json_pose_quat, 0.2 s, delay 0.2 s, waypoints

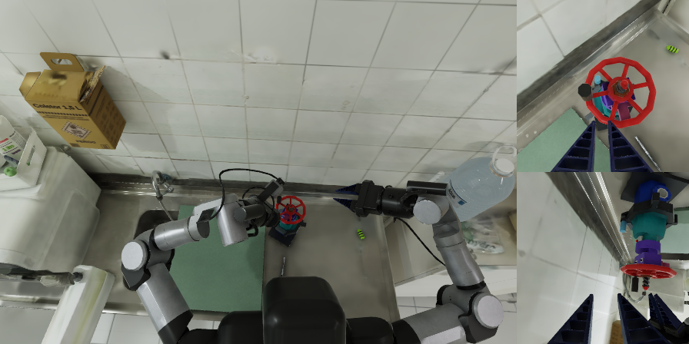R 446 -219 285, 40 69 -61, -91 38 -17, 28. L 409 -3 274, 42 -49 -77, -73 -69 4, 16. Camera 58 50 1170, 48 0 -88, -2 -100 -1
{"right": {"position": [0.446, -0.219, 0.285], "rotation": [0.405, -0.528, 0.725, 0.178], "gripper": 0.028}, "left": {"position": [0.409, -0.003, 0.274], "rotation": [0.153, 0.866, -0.366, 0.305], "gripper": 0.016}}

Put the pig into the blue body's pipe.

{"right": {"position": [0.433, -0.224, 0.283], "rotation": [0.412, -0.566, 0.696, 0.159]}, "left": {"position": [0.375, -0.009, 0.271], "rotation": [0.158, 0.872, -0.359, 0.292], "gripper": 0.015}}
